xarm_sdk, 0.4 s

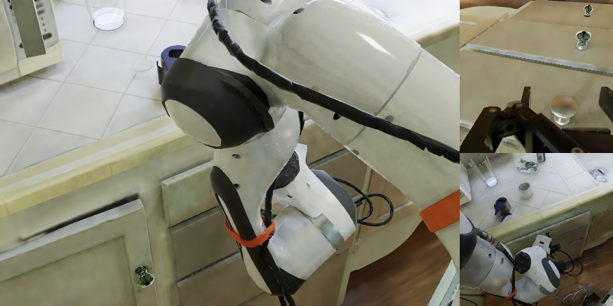R 388 -253 -261, 14 -43 -89, 44 83 -33, 75. Camera 40 468 757, 37 -57 -73, -84 -55 0
arm.set_servo_cartesian([387.8, -253.3, -261.1, -159.7, 18.0, 158.6])
arm.set_gripper_position(727)

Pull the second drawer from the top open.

arm.set_servo_cartesian([403.5, -263.9, -267.1, -158.3, 21.0, 161.6])
arm.set_gripper_position(724)
